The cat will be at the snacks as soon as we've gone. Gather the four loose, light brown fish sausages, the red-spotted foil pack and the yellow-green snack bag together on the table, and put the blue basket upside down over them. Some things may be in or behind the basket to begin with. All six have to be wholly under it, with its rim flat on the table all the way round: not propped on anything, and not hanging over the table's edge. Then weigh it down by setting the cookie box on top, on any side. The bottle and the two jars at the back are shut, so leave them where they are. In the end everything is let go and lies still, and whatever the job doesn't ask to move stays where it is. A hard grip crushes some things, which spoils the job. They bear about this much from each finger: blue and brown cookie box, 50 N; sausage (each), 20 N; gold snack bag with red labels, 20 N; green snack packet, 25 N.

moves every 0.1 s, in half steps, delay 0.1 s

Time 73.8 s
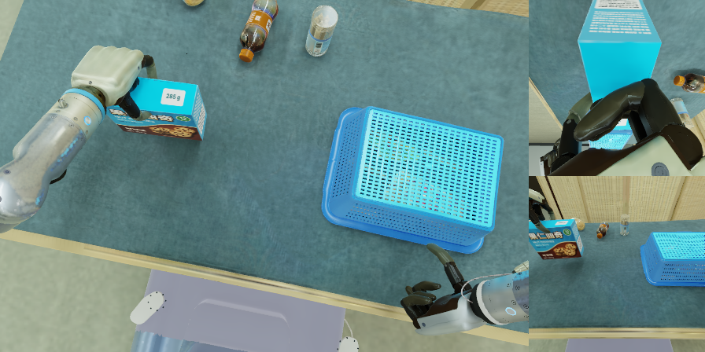C577 R573666244516571569485571431095e572547231 L455652317546588496511499599052e403557256

hold
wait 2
L502478500500504500490
L502456500
L528436498502508500490
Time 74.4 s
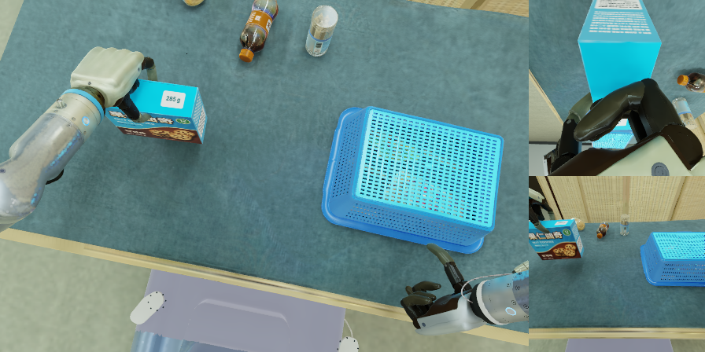C577 R573666244516571569485571431095e572547231 L455650316546588494512501599052e403555255

L555430491500512500490
L575452485500512498490
L573476487502510498490
L572492483500508500490
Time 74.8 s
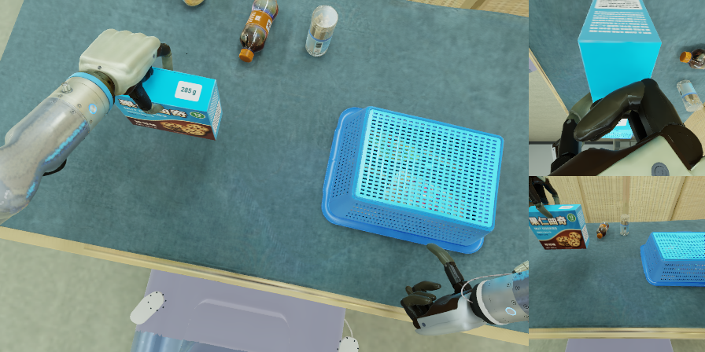C577 R573666244516571569485571431095e572547231 L465640314546588491519500598052e408546254

L547494491
L549496490500506498490
L557498491500506500490
L575494485500508500490
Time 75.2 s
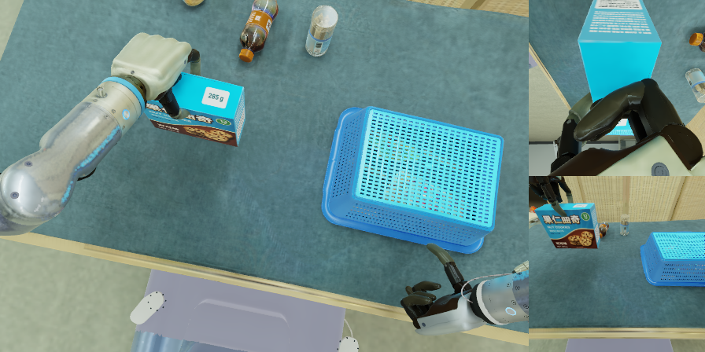C577 R573666244516571569485571431095e572547231 L477639312545588489523500597052e415546257

L549494492
L547496493502504500490
L558496493502504500490
L576494485500508498490
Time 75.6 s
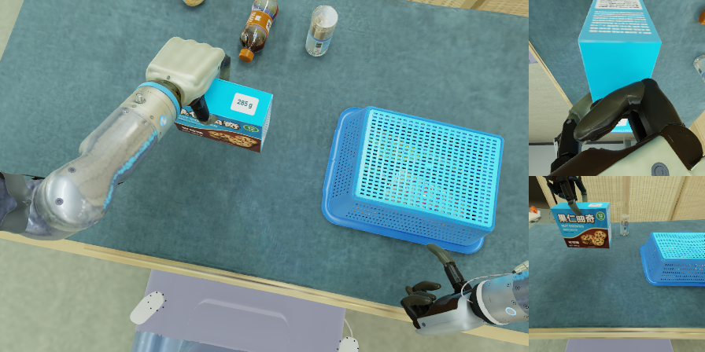C577 R573666244516571569485571431095e572547231 L488638309545589487527500596052e423546260

L549494492
L547496493500506500490
L557496491500506500490
L576494485500508498490
